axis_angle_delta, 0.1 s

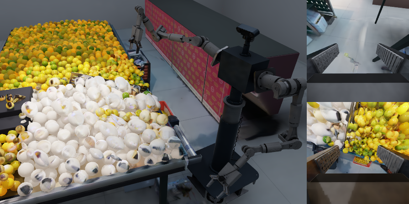R 505 -679 358, 20 -4 -98, 15 -99 7, 81. L 536 437 -112, 75 0 -66, 1 -100 2, 81. Base. Head 0 24. Camera 1271 1063 1150, -39 -73 -56, -88 48 0

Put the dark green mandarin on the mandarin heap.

right position: 0.0 0.0 1.2; rotation: -0.17 -0.95 -0.28 0.1
left position: 0.0 -0.1 1.3; rotation: -0.78 -0.39 0.50 0.2
base: 0.0 0.0 0.0
